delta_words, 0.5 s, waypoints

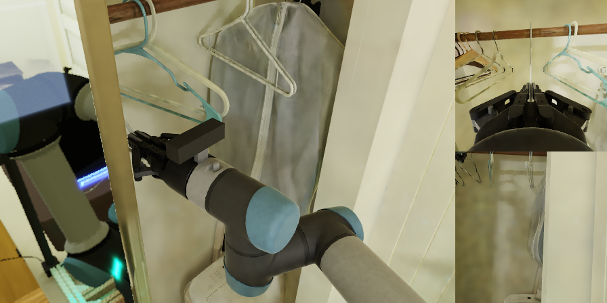R -151 331 522, -75 -2 66, 66 0 75, 7. Camera 1202, 0 56 83, 100 0 0

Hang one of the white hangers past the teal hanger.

R right 1 down 10 near 1 tipnear 1 tipright 1 close 4
